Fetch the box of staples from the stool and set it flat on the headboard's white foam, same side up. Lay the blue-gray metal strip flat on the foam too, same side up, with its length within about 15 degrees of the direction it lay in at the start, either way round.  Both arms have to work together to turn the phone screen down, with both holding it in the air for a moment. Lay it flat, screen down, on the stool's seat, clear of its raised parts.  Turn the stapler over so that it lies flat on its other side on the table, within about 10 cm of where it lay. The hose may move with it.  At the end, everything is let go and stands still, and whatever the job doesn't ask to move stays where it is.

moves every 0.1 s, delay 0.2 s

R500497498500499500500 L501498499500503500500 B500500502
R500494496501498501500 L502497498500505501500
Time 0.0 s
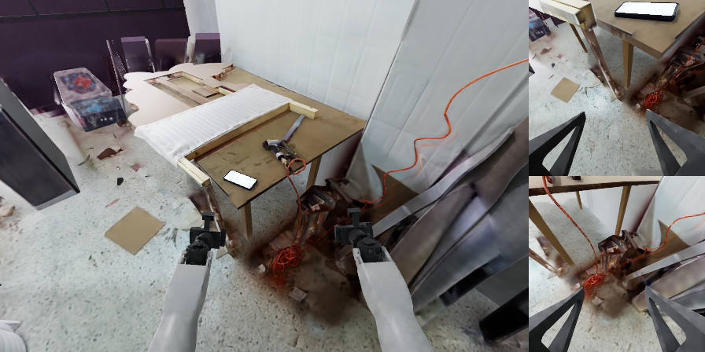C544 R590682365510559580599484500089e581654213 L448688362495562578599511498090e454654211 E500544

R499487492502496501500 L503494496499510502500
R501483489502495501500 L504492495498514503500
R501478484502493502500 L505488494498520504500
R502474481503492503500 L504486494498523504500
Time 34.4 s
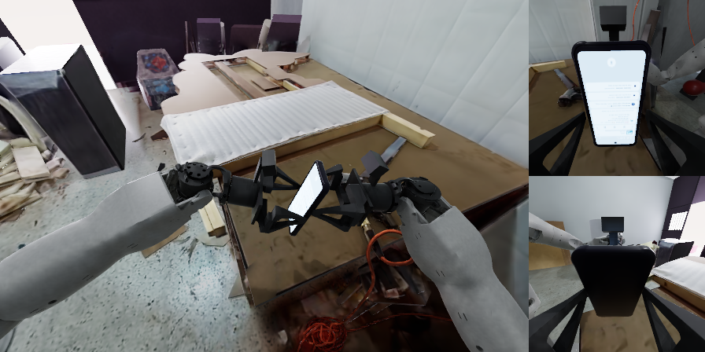C544 R525579316400498500500500600082e621638235 L520584316597526500500500400089e381599256 E500544

R541506496507503486490 L463499503506500500500
R530506497505502489490 L478503502504500501500
R534506496506502488490 L481504503505500500500
R523505496505502492490 L489502502504500500500
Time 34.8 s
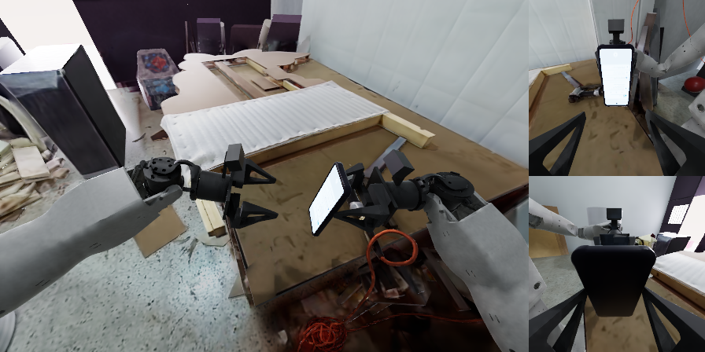C544 R537580316401510503502494600082e632632232 L507580316597524501499506400089e372591248 E500544

R534506495506502488490 L489506503509500500500
R527507497505502490490 L494505504508500500500
R540506495507502486490 L494506504510501499500e499506493
R531506497506502489490 L496506503506501499500e500507495
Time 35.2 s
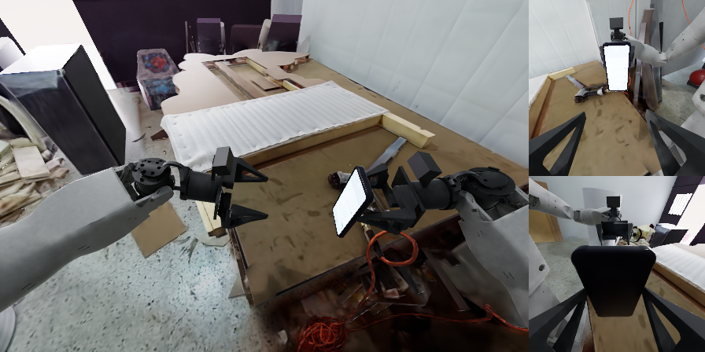C544 R549581314403523506503488599082e642624228 L503580317597524502498516401089e370588245 E500544

R540508495507502486490 L497509504510501498500
R528508496505501489490 L499508502507501499500
R536508495506502487490 L499509503511501499500
R527507497505501490490 L499506503508501499500
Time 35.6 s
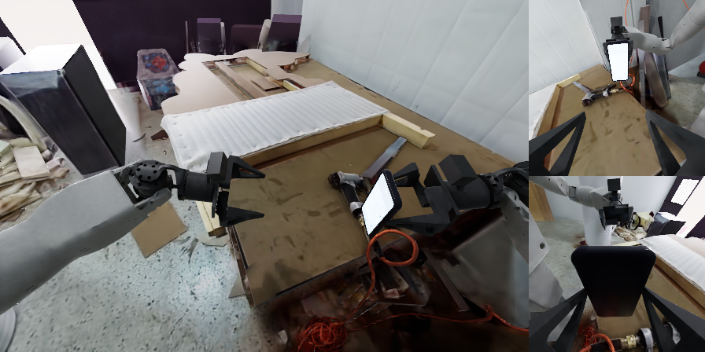C544 R563581313408538512504479598082e652615222 L502581318598521503497529404089e370589243 E500544

R543510495506502486490 L498509503511501498500
R555513494508503481490 L499509505515502497500
R566520493510504477490 L498512506518502498500
R566530491509504476490e508486459 L498511507519502498500
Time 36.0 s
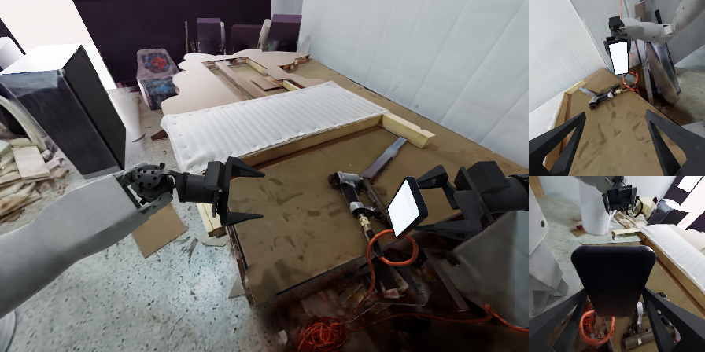C544 R580582311417553518502470595082e658607213 L501583319598518505495548412089e370590242 E500544

R563543488506503477490e503491454 L499511505519502497500
R564553487506503477490e499494450 L498511505518502497500
R563566484504502476490e495497446 L498512505518503497500
R563576482504502476490e492498444 L498511506519503497500e508518497
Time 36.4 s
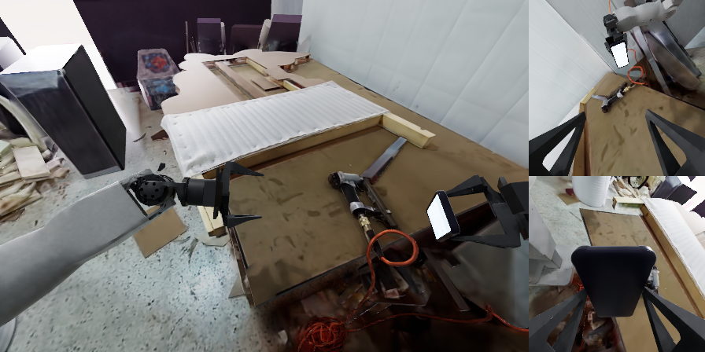C544 R596589309430567526498462592082e661604203 L501586321599514506495568427089e371593241 E500544

R562584481503501476490e489499443 L499510507519502497500e509520497
R562589480503501475490e485502445 L500511505518502497500
R558593481501502476490e483506452 L499512504518503497500
R552593482499502478490e481510460 L498512505518503497500
